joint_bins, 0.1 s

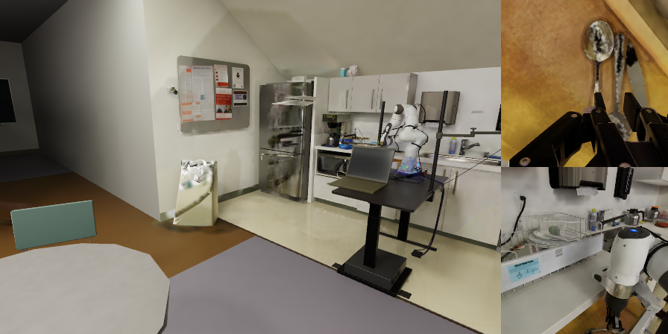R joints 38 27 9 -137 -18 165 18, 323 377 -92, 2 1 -100, -70 71 -1, 26. Camera -3007 -694 587, 71 67 -23, 69 -73 0

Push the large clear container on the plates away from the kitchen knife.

123 115 134 124 137 120 121 74
